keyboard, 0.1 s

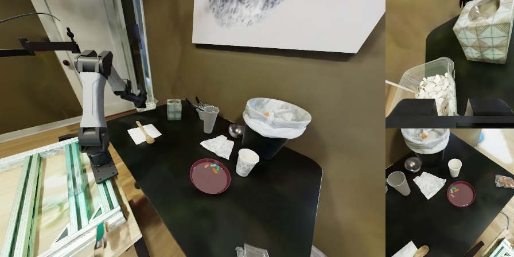R -341 420 881, 53 53 66, 51 43 -75, 9. Camera 514, 4 56 83, 100 -6 0

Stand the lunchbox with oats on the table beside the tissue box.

> d1 f1 w5 x5
